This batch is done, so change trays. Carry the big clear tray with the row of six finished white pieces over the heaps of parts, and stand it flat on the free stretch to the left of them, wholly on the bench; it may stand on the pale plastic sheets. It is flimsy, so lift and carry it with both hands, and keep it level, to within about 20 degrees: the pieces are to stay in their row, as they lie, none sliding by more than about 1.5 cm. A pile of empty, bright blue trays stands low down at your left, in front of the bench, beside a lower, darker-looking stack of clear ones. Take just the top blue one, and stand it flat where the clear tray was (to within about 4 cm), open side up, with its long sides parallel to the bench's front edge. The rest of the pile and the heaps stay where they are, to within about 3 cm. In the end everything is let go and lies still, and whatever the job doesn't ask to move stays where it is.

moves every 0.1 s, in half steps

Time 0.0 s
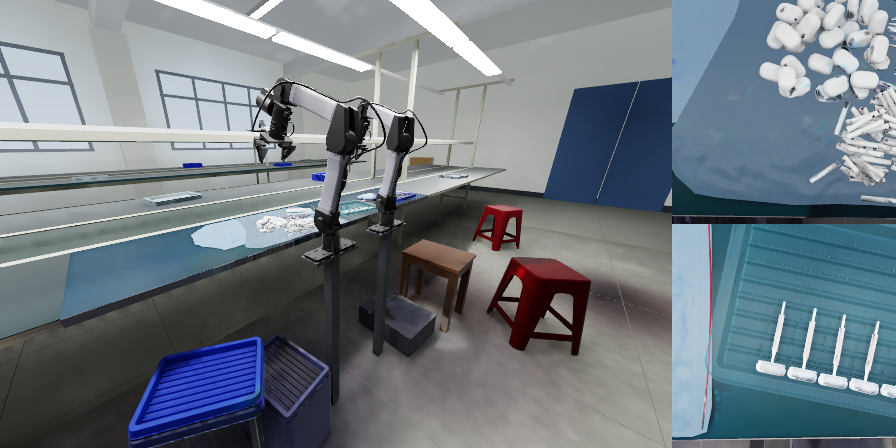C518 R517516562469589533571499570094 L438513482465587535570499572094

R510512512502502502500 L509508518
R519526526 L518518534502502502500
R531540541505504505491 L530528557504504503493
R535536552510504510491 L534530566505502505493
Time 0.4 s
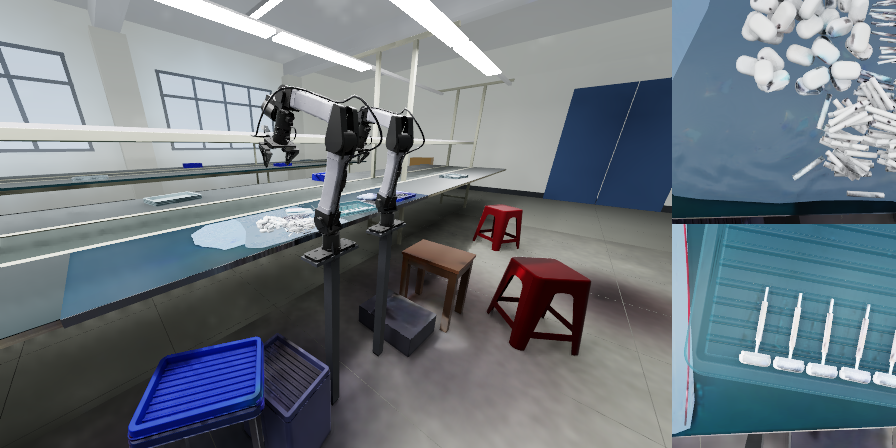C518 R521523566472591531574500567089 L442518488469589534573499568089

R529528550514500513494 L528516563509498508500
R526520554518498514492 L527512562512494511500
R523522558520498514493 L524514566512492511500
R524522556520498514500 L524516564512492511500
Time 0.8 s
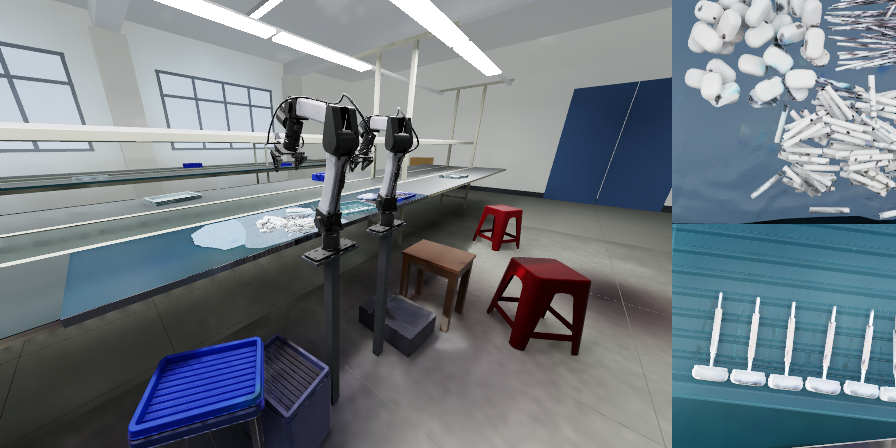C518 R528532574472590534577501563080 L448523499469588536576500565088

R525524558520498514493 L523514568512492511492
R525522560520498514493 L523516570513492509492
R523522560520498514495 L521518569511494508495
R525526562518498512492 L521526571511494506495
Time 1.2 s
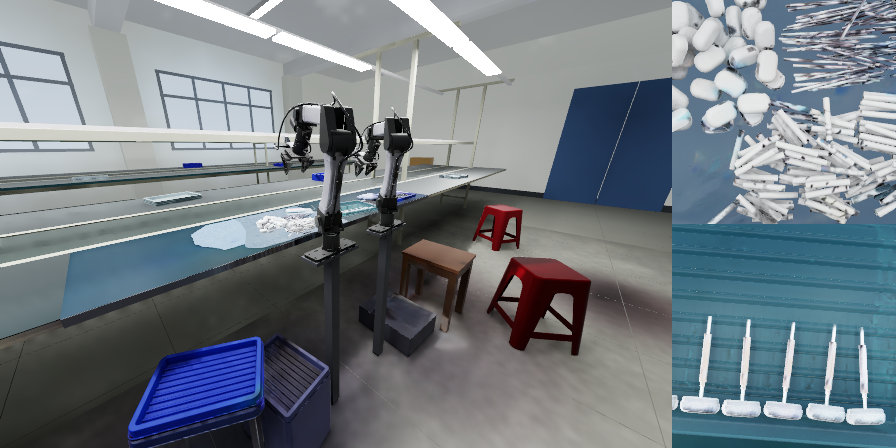C518 R535539581470587539580501561072 L454527509467586539577501563079

R526534566516498511493 L520532575509494506495
R526536566514498511500 L522532574507494505500
R528540567514498511493 L523530578509494506495
R528538567516498511493 L523530578509494506500
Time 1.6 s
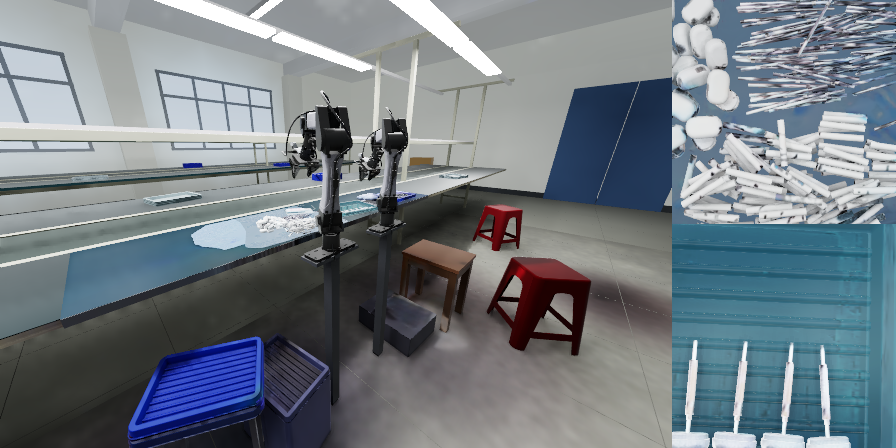C518 R541547589468585542581502558062 L460533520467585541579501562073

R528534565516498511500 L522530574509494506500
R528534565517498509493 L524532576509496506500
R528534567518498510493 L525534578509496506500
R527534562517500509500 L526532576509496506500
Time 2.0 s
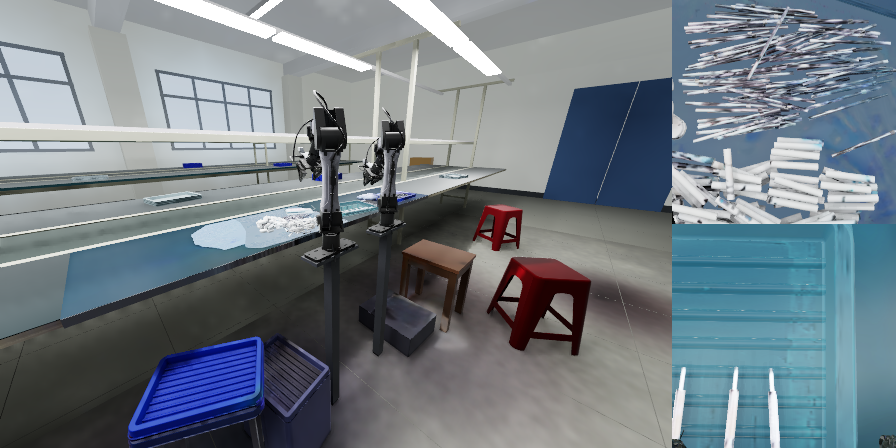C518 R547555597467583546583502556054 L465538531466584543580501560072

R522528555515498509500 L528534577509496504492
R517518548515498509500 L527530579509496504492
R511510539513496507500 L528526577509498504495
R505502525511496506500 L529522581511498506495
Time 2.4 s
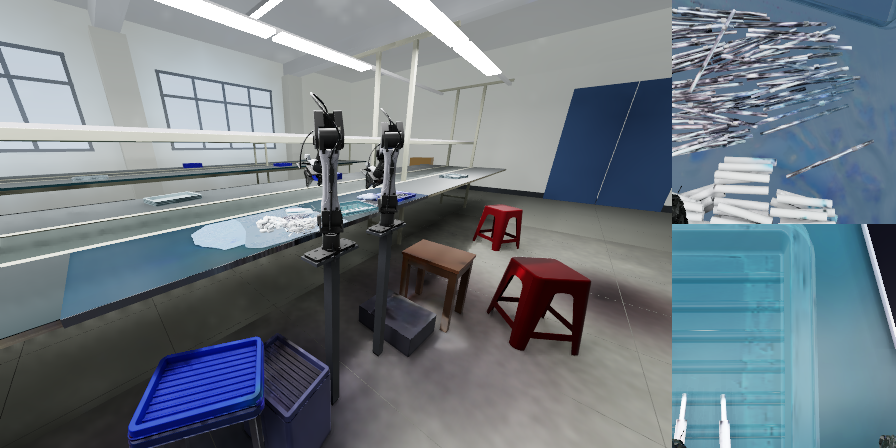C518 R550559603467580549584501554054 L470546539466584542581503559064

R499498516509496506500 L530514587515498507495
R496496509507496505500 L527506589517498505500
R496498507505496505500 L529508589515498505495
R497498506503496505500 L529510589515498505500
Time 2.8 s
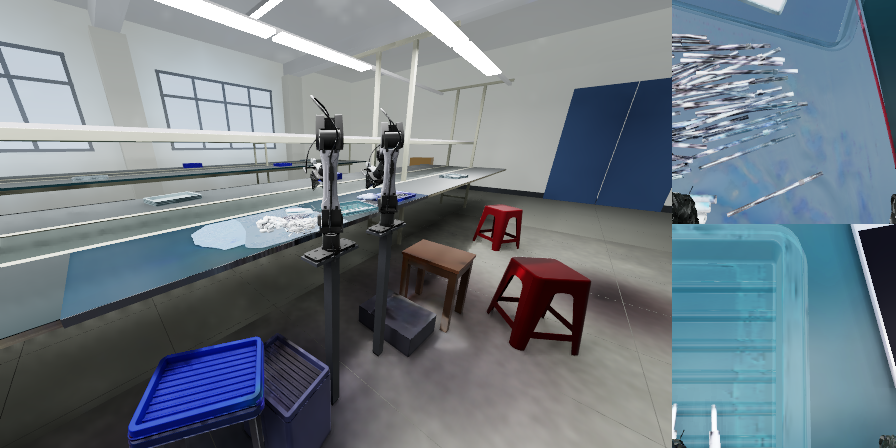C518 R551559604466579551584500555054 L477552552466583545582503557057

R497498506503496505500 L530512587513498505500
R497500504 L531512581513498505500
R497500504 L527510572513498505500
L522506563511498504500
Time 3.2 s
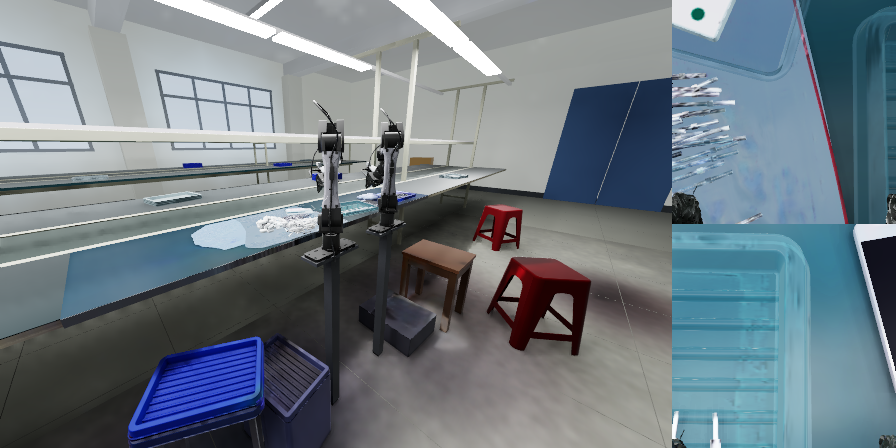C518 R550559605464578552583501556054 L482557562466581547583503555055

L518502554511498504500
L513500549511498504500
L507496536510496502500
L508496532508496502494
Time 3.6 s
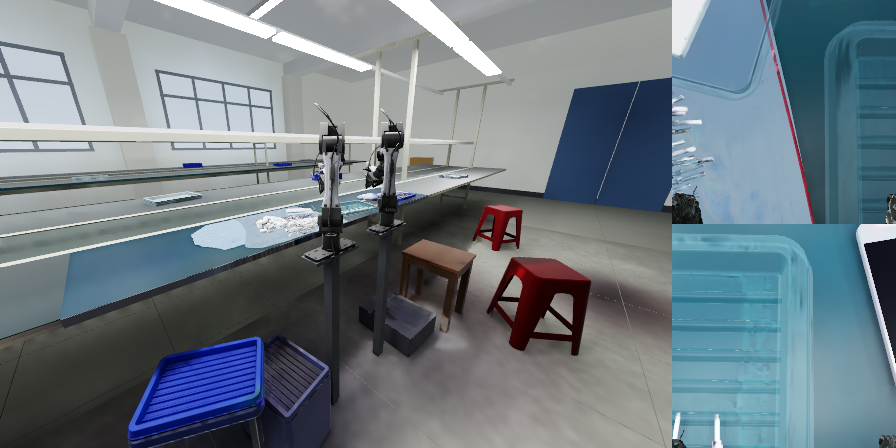C518 R550559605464578551583501556054 L484559567466580549584502555054

L508494532508496502494
L510496533507498504500
L510500531506498503500
L510502531506498503500
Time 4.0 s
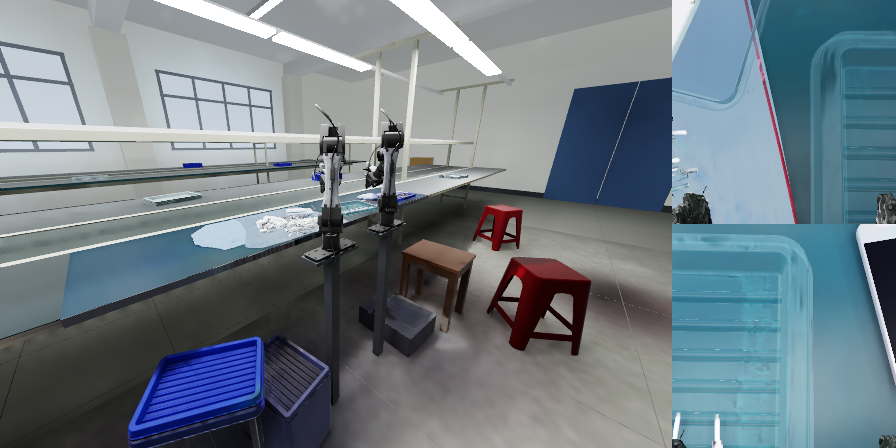C518 R550559605464578551583501556054 L485559569466580550584502554050

L510500531507498504500
L507498526508496502500
L504496521506496501500
L502494519506496501500
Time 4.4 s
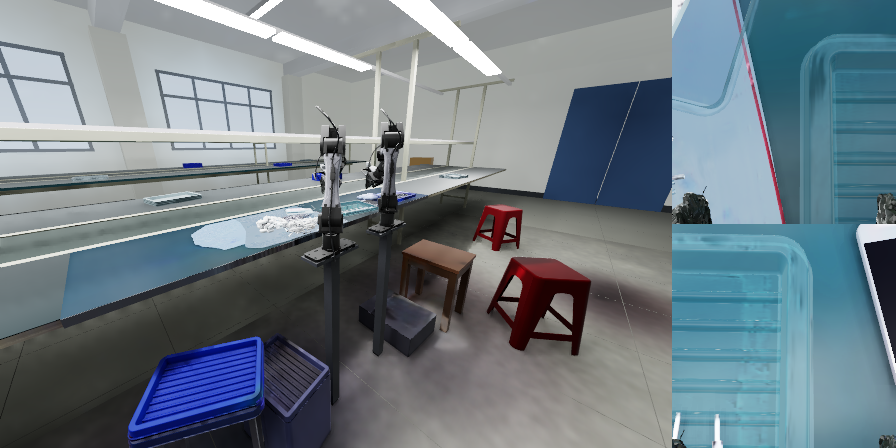C518 R550559605464578551583501556054 L486560571466579550584502554050

L503492517506496501500
L501494515506496503500
L501496515506496503500
L502496513
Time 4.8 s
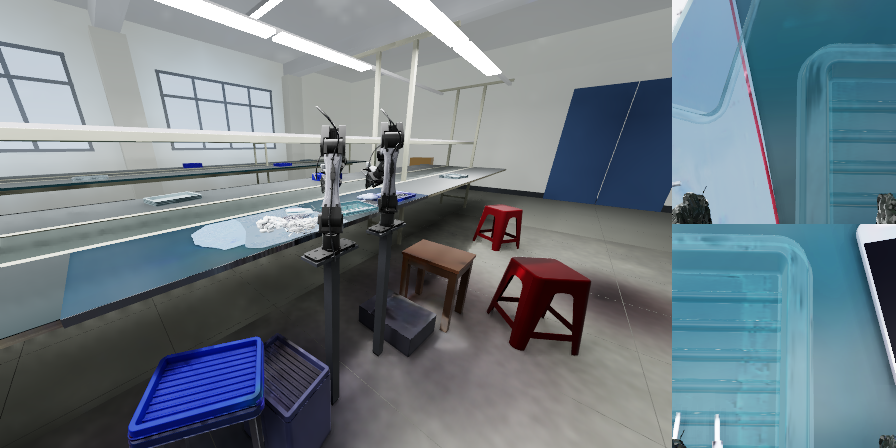C518 R550559605464578551583501556054 L486560572465579551583502555050

L502498509
L501496506
L500498502
hold
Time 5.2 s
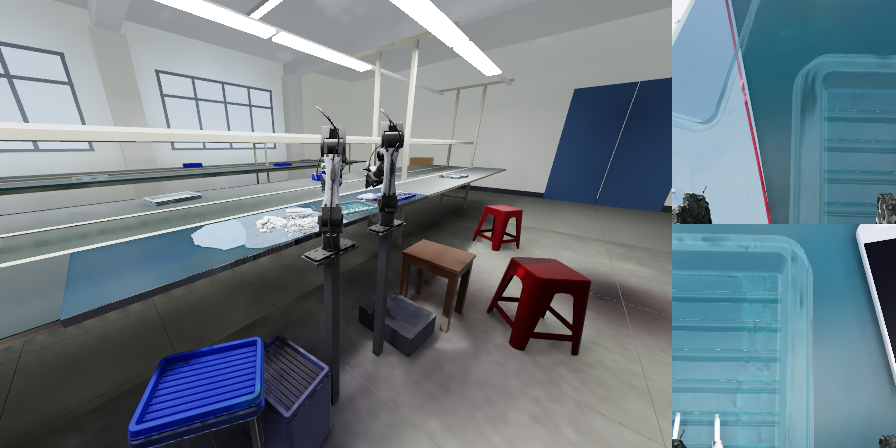C518 R550559605464578551583501556054 L486559573464578552583502556050

hold
hold
hold
R504516499500502500493 L504518503498502500500
R506532499500502500493 L505536505
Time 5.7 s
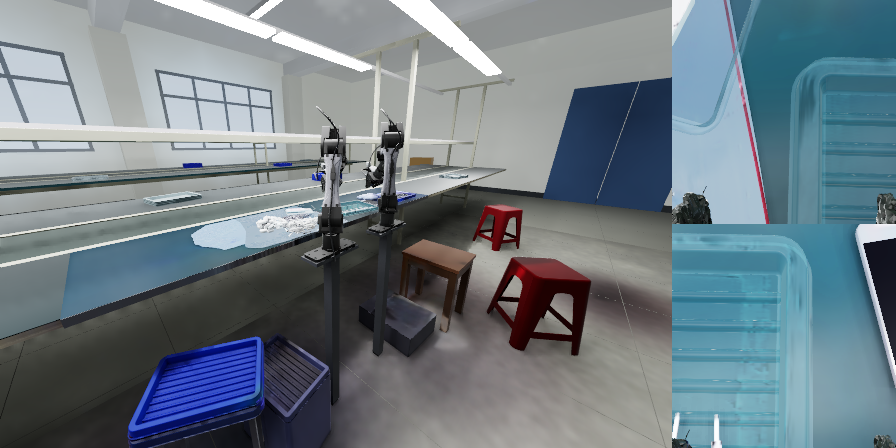C518 R550560605464578552583501556050 L486559574464577552583501556050

R510560500500504500490 L508564510498504500490
R512582500500504500493 L513590509496506499490
R509566504 L512584502496506499495
R508556510506502499500 L510582500496506499500
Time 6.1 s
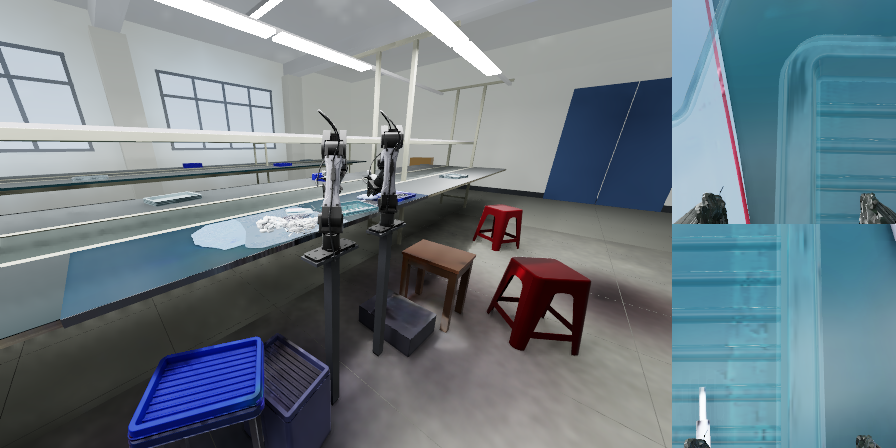C518 R552572603464580549584504554042 L487570575464578552583502555041

R505542515510502500500 L506568501
R504542513508500500500 L506562501
R502536509 L504554499
R500528508506500499500 L505550497
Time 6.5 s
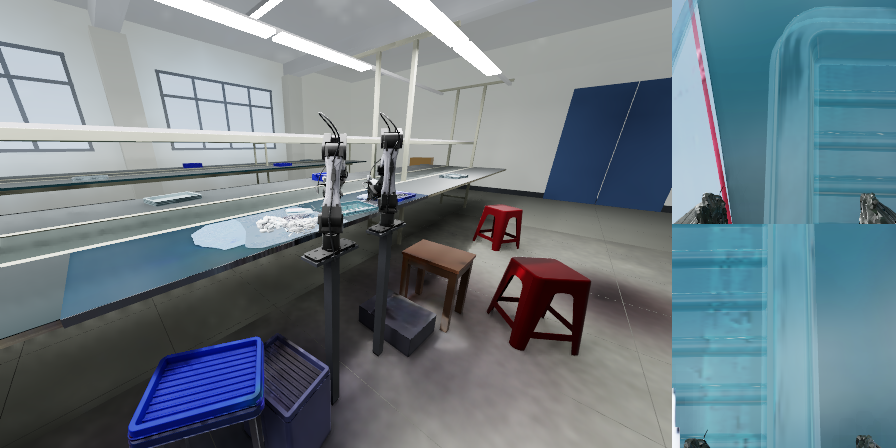C518 R553579604465579550584503554042 L487577576464577553583501555041

R499522506506500499500 L505544495
R497522504 L504542493
R497522504 L504542489494504501500
R498516502 L504536489494504501500
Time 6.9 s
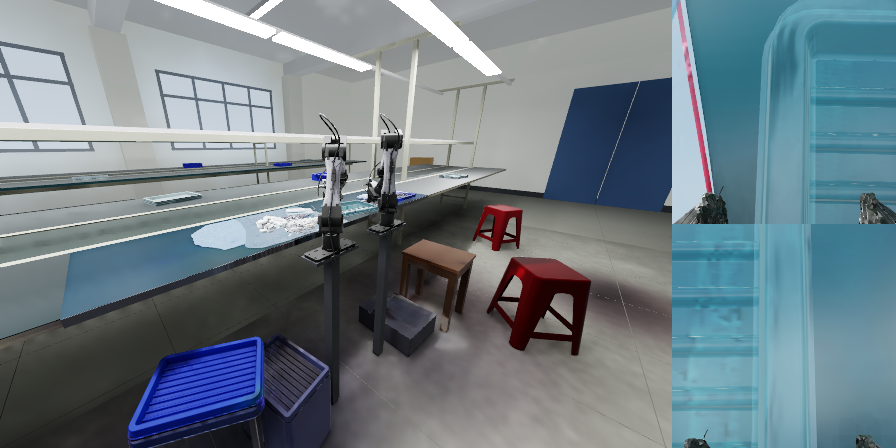C518 R553582605465578551584502554042 L487580577464576554583500555041

R498516502 L502536488494504501500
R498516500 L503536486494504501500
R498520500 L503540486494504501500
R496520497 L501540484492504500500
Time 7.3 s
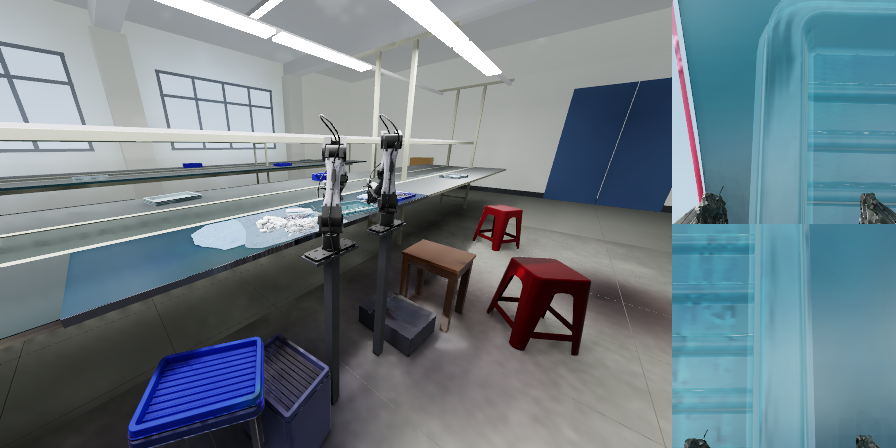C518 R553584605465578552584501554042 L487583577465576554583499555041

R496514497 L501534484492504500500
R496508497 L501526486494504501500
R496504499 L501522486494504501500
R496504497 L501522484494504501500
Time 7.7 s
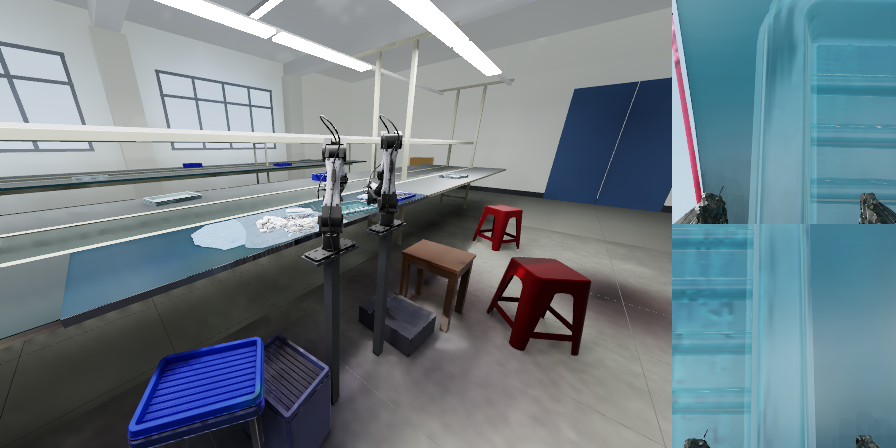C518 R553585605465578552584501554042 L487585576464576554583500555041

R496504497 L503518486494504501500
R496502497 L502512492496504501500
L502504498
hold
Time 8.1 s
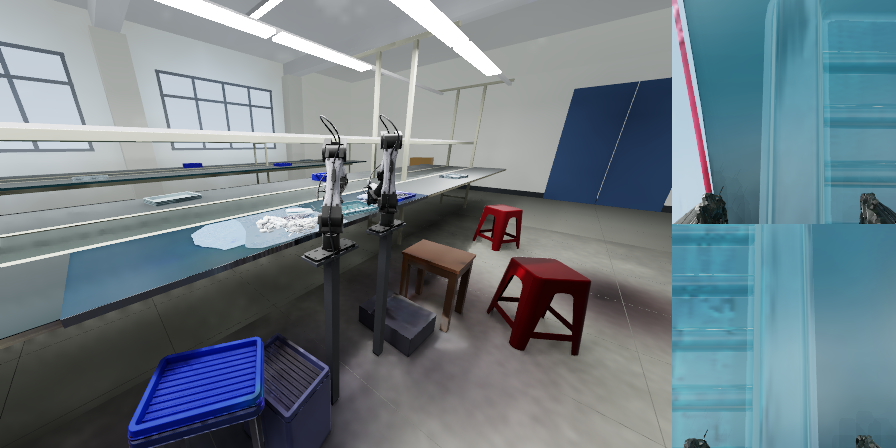C518 R553585605465578552584501554042 L487586575464577553584502554041

hold
hold
hold
R500500500500500502460 L502502500498500498460
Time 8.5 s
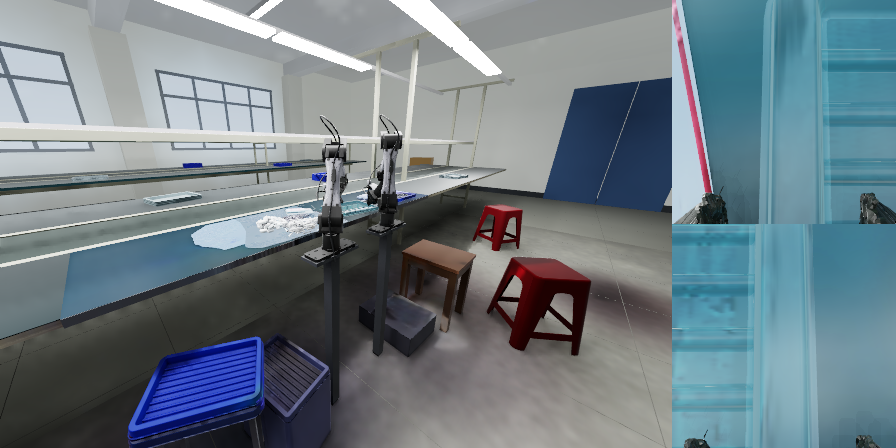C518 R553585605465578552584501554031 L487586575465577553584502554029

R500500500500500502460 L502502500498500498460
R500500500500500502481 L502502500498500498482
R496500499500500502488 L500500500498500498486
R496500499500500502488 L500500500498500498486
R498500500500500502488 L500502498498500498486
R500488502502500500490 L500486502502500498490
R499478504504500501490 L499472504
R497460504 L499454504504500499490
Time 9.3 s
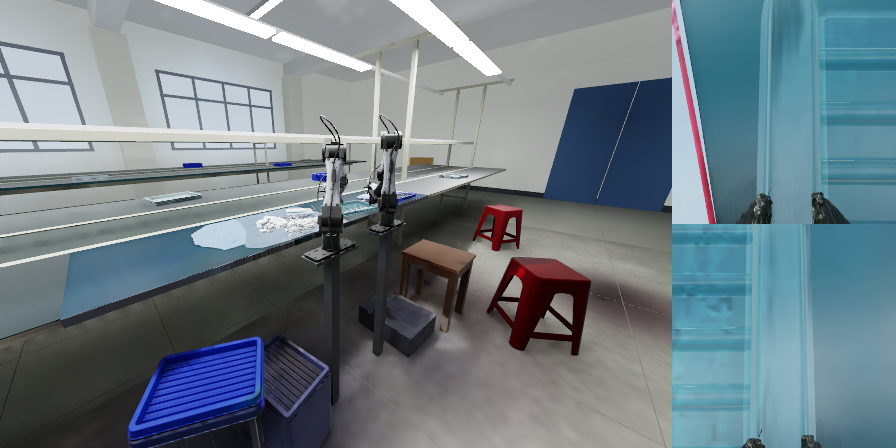C518 R553585605466578552584501554013 L487586575465577553584502554014

R499444504506500501490 L499436504
R500422502 L500418502
R497402504504500501490 L500398502
R493398505 L500396500504498501490
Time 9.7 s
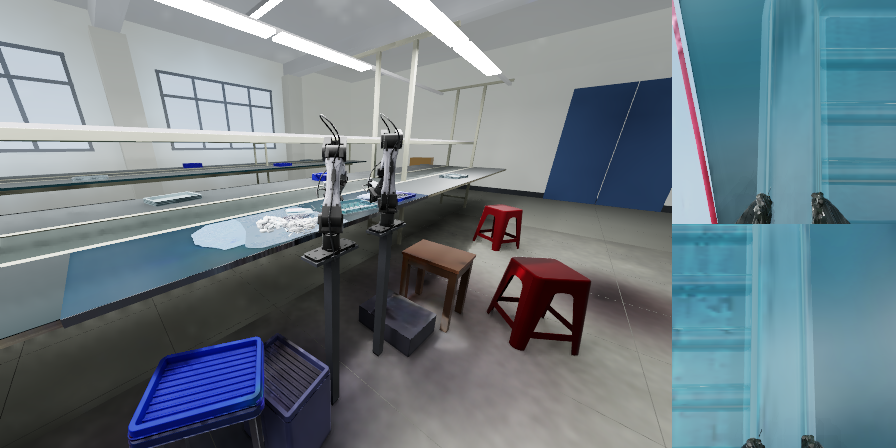C518 R554582604467579552585500553013 L488583575466579552585502553014

R491406502501498504490 L498404498
R494434499 L498428491
R493452495 L496446487
R493460495 L496454487
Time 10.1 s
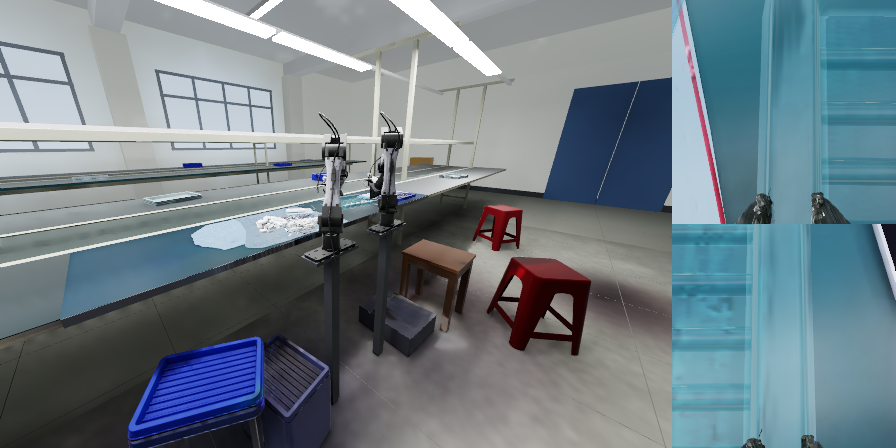C518 R554575605467579552585501553013 L488577576466579551585502553014

R492458498 L498454491
R492456500 L497454493
R491456502504498503490 L497454495
R493458505506498503490 L498458498
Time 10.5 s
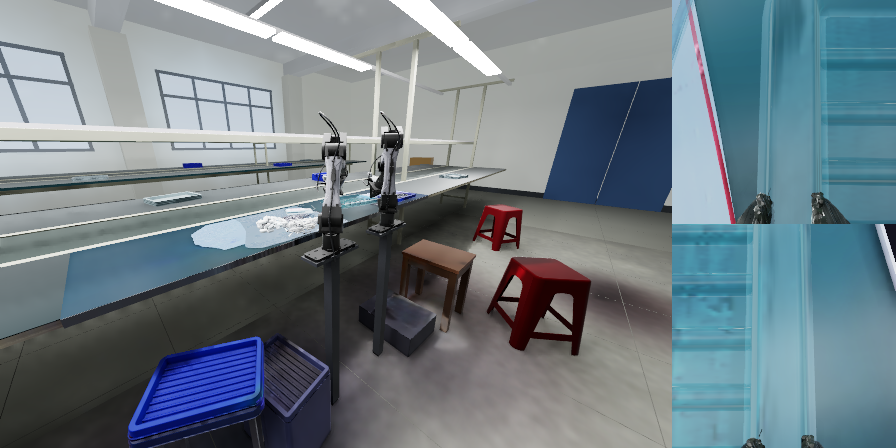C518 R553573604467579551585501553013 L488574575466579552584502554014

R495470505506498503490 L498468500
R497488504 L498482500
L500492500
R497502504
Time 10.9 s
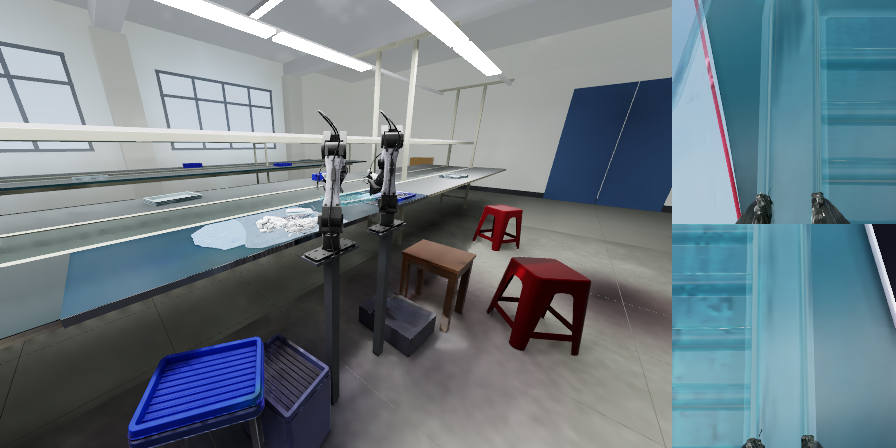C518 R553570604466578552584501554013 L487572575465578552584501554014

R497500504 L502496502
R499500504
R501500504
R501502504
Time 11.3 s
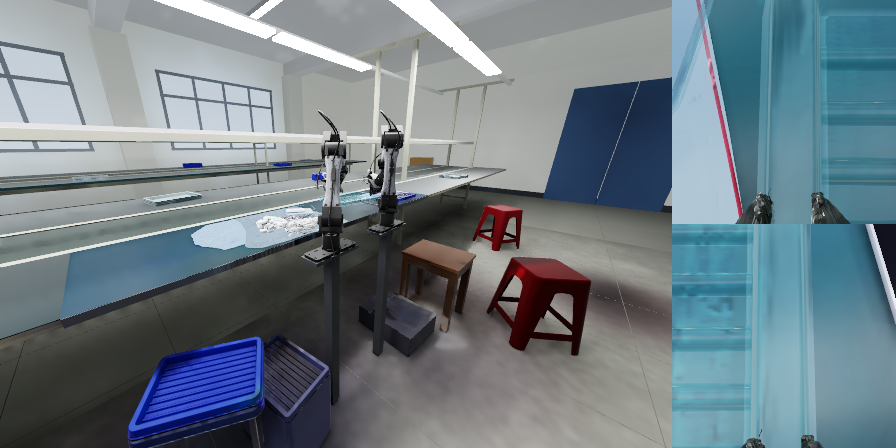C518 R553570604465578552584501554013 L487571575465578552584502554014

R499502504
R499502504
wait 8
R484498487 L487496483
R469490471 L472490468498500500490
R452484454498498500490 L453484446498498500490
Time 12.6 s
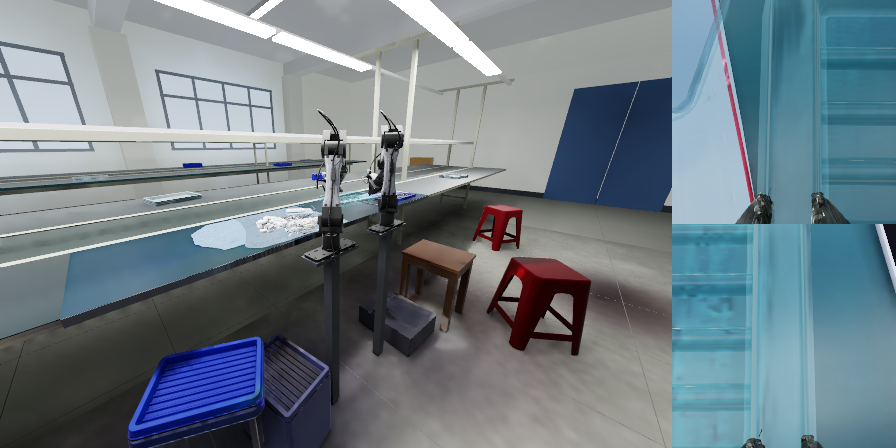C518 R550569603463577552583502555013 L485570573463577552583503556014

R440476441 L439476435
R442474440499500496490 L441478436500498498490
R446484434497502495490 L443488436
R450494431495504493490 L446500434497502495490
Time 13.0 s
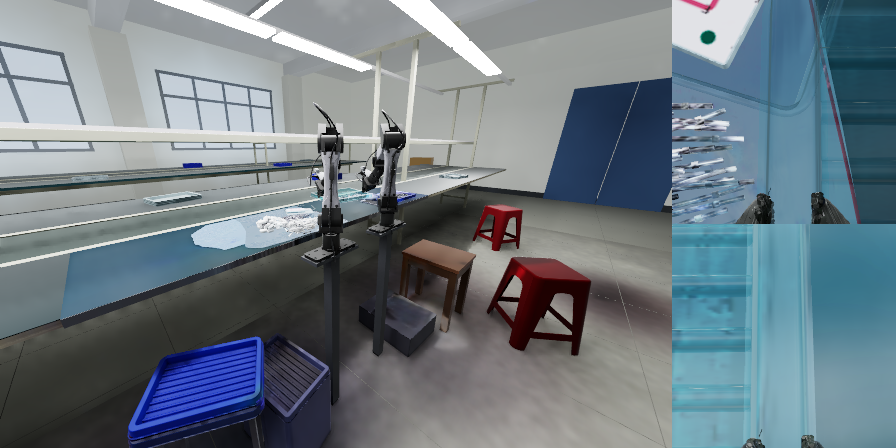C518 R539564596459575553581502559013 L475564563459576551580503559014

R457504430491504492490 L449508437495504495490
R455506430491504492490 L449512437497504495490
R455506430494504491490 L447514437497504495490
R457512430494506491490 L451516437497506495490
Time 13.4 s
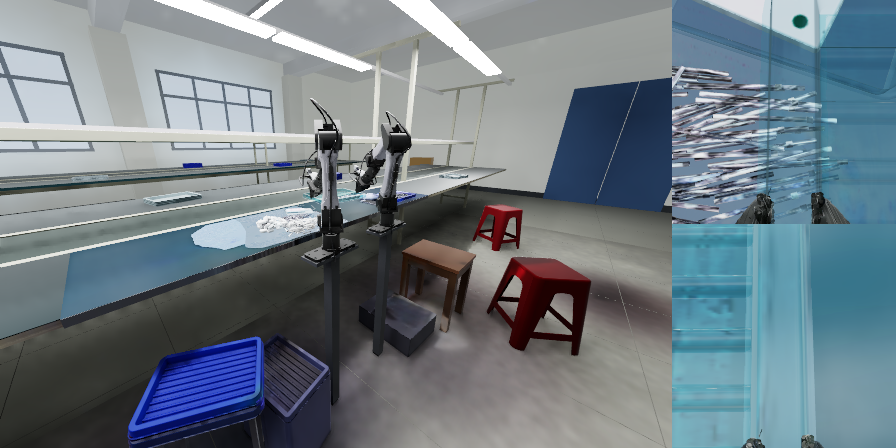C518 R528563587458575551579502562013 L466563552458576549578503562014

R457512428493506493490 L451516439497506495490
R459512431493506493490 L449516439499506496490
R462512435494506491490 L452518442499506496490
R458512433496506491490 L450516441499506496490
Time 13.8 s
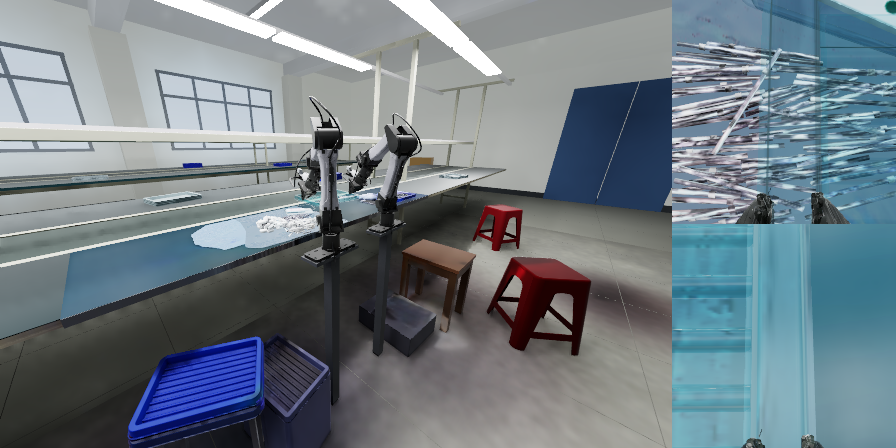C518 R518562578457575550577502564013 L456563541457577548577503564014

R460512433496506491490 L450516441499506496490
R464514434496508491490 L454516444499506496490
R464512436496508491490 L454516444501506496490
R464512436498508491490 L452516444501506496490
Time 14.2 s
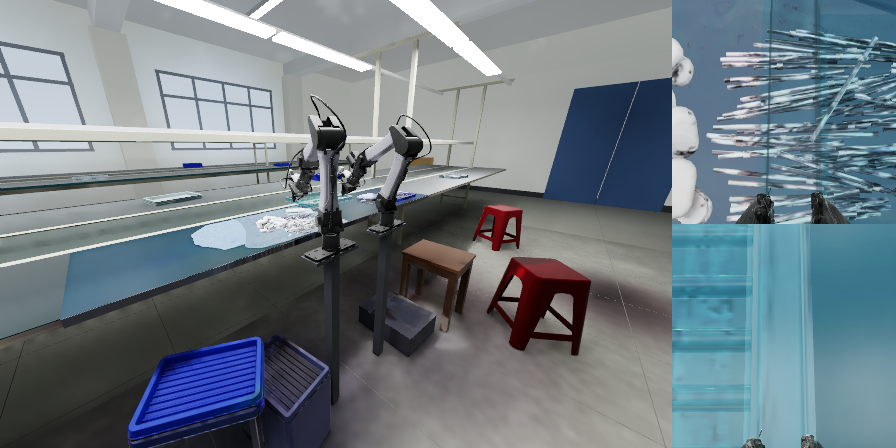C518 R507563569456576548575502566013 L447563530456578546575503566014

R467512439498508491490 L455516446503506496490
R467512439498508491490 L455516446503508496490
R467510441500508492490 L455514446503508496490
R468508443500508492490 L457512451505508497490
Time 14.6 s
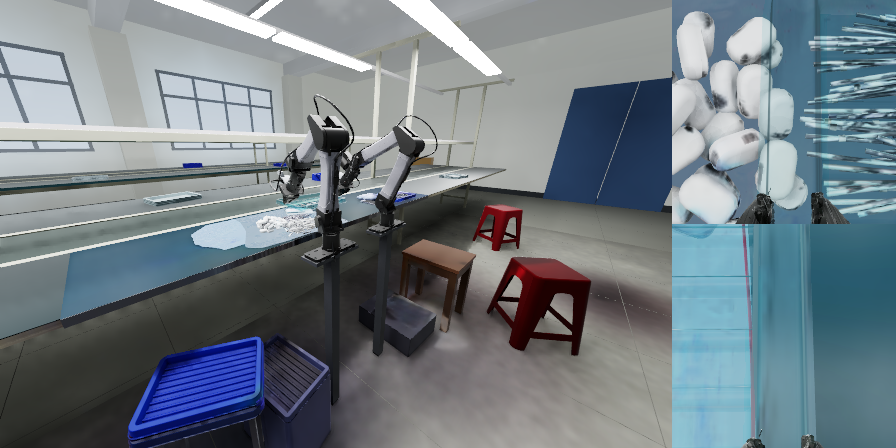C518 R498563559455576546574503567013 L438563519456578544574504567014

R466508444500508492490 L455512450505506497490
R462508446500506492490 L451514448505506497490
R459504451502506490490 L454512452505506497490
R454498452504504491490 L452506452507504497490
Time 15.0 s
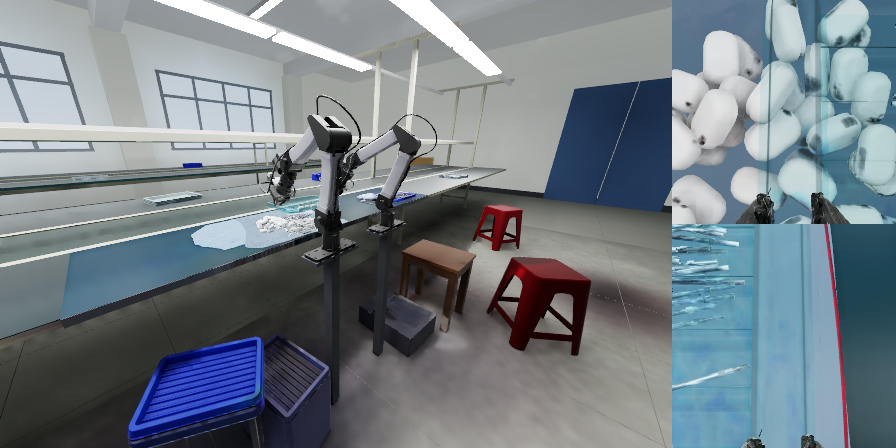C518 R489564550455577545573503568013 L429564509456579542573504568014

R454494452505504493490 L451504450509504498490
R458496453505504493490 L453504450509504498490
R459498451506504491490 L455506450509504498490
R457498451506504491490 L453508448509504498490
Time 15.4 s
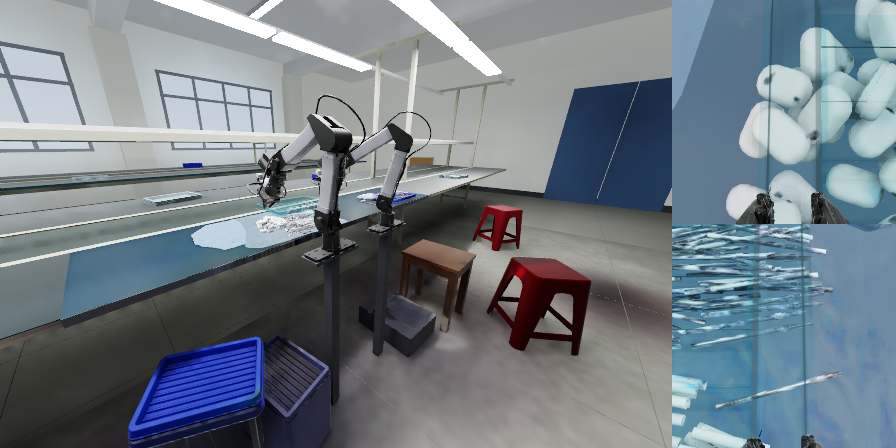C518 R478564541453577544571503570013 L420564499454579541571504570014

R458498453506504491490 L456508453509506496490
R460498453506506491490 L454508454507506497490
R460498455506508491490 L450508455507508497490
R461498458506508491490 L450506462509508496490
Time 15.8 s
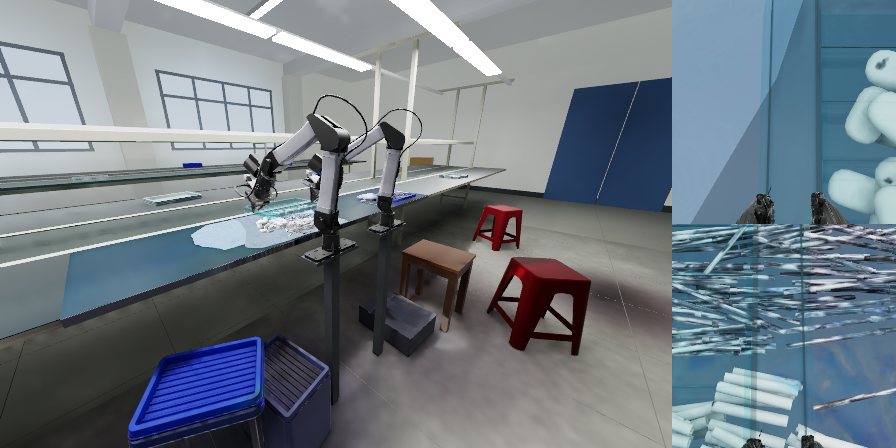C518 R468564531453578541569503573013 L412564487453579539568505573014

R457496457507508493490 L446506461509508496490
R458496455507508493490 L446506461509508496490
R459498457507508493490 L448508461509508496490
R459498457507506493490 L449510459509508496490
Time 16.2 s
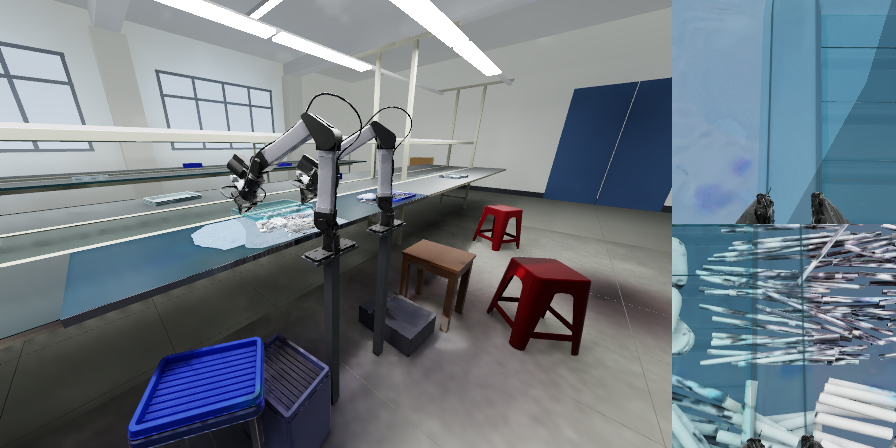C518 R459564524452578540568504574013 L403563479451579538567505574014

R458498455509506494490 L449512457509508494490
R459498457510506492490 L451512460509508494490
R457498457510506492490 L451512458511508494490
R458498455510504492490 L452516454511506494490
